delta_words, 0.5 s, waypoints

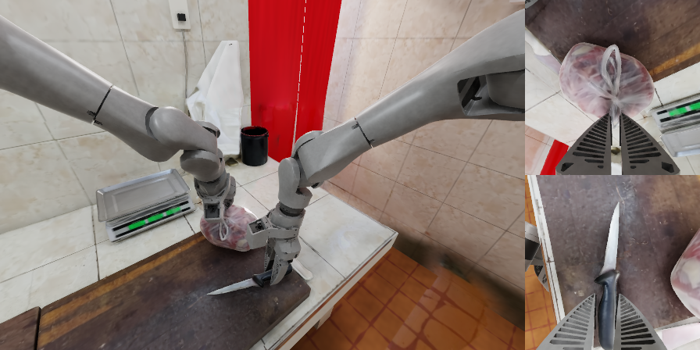R 27 570 360, -16 99 -6, -37 0 93, 33. L -128 455 528, -5 85 53, -100 1 -9, 14. Base. Camera 643, 0 54 84, 100 0 0

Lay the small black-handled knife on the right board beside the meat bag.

R down 6 away 1 tipnear 1 close 33 L down 12 away 1 tipaway 0 close 14 B500500500
